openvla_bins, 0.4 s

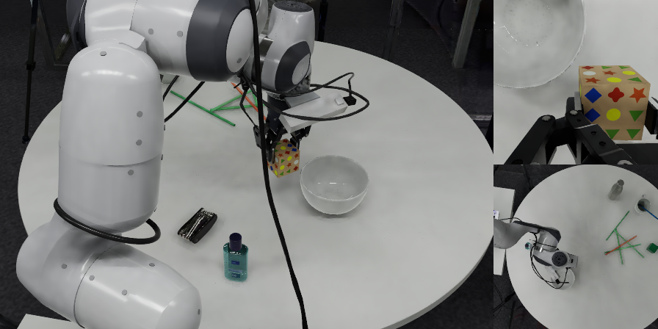R 77 -22 1235, 0 76 64, -87 32 -38, 54. Camera 910, 0 -77 -64

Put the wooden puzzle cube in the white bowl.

164 132 122 128 128 128 40
